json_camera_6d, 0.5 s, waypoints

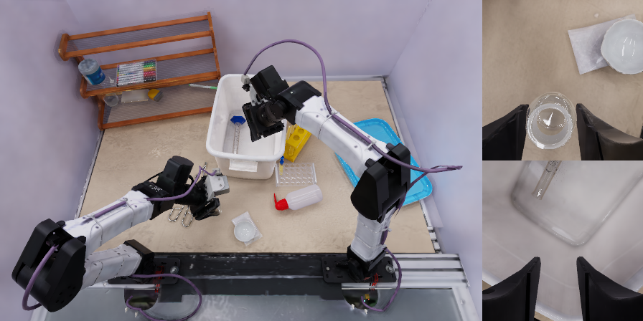R 51 -76 853, -30 9 95, 88 -35 31, 35. L -77 135 885, 75 19 64, 24 81 -53, 46. Camera 898, -2 -50 -87
{"right": {"position": [0.051, -0.076, 0.853], "rotation": [-0.361, -0.932, -0.029, 0.882, -0.351, 0.315], "gripper": 0.035}, "left": {"position": [-0.077, 0.135, 0.885], "rotation": [0.621, -0.547, -0.561, 0.240, 0.815, -0.528], "gripper": 0.046}}

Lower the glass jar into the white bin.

{"right": {"position": [0.153, 0.014, 0.785], "rotation": [-0.909, -0.326, -0.259, 0.216, -0.901, 0.376], "gripper": 0.065}, "left": {"position": [-0.060, 0.023, 0.760], "rotation": [0.491, -0.643, -0.588, 0.371, 0.765, -0.526], "gripper": 0.002}}
